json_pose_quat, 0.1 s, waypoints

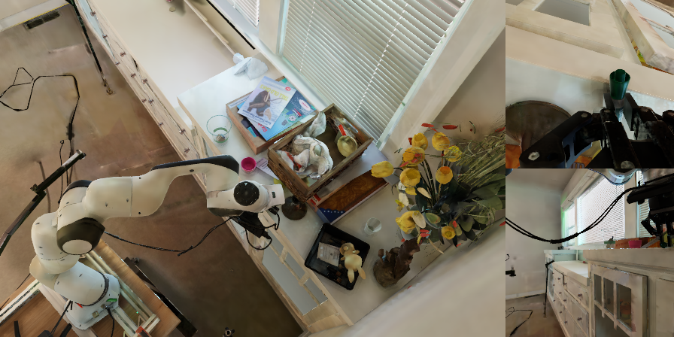R 630 -321 18, 34 3 -94, -10 100 0, 16. Camera 239 -595 1245, 34 29 -89, 66 -75 0
{"arm": {"position": [0.630, -0.321, 0.018], "rotation": [0.172, -0.048, 0.984, 0.007], "gripper": 0.016}}

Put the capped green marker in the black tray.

{"arm": {"position": [0.616, -0.322, 0.034], "rotation": [0.170, -0.042, 0.985, 0.004], "gripper": 0.000}}
